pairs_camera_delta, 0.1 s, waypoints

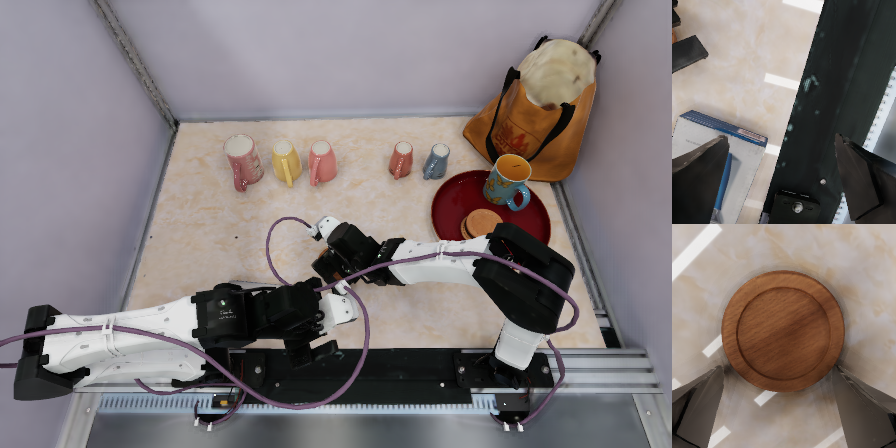R 16 111 896, -42 3 91, 67 -66 34, 87. L -39 211 723, 61 24 76, 26 84 -47, 86. Camera 855, -4 -49 -87

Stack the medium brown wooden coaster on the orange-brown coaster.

R: position x=-5 y=-7 z=+9 rotation rx=-0.2 ry=+0.3 rz=+0.1 grip=+1 | L: position x=+0 y=+1 z=+0 rotation rx=-0.1 ry=+0.3 rz=-0.2 grip=+1
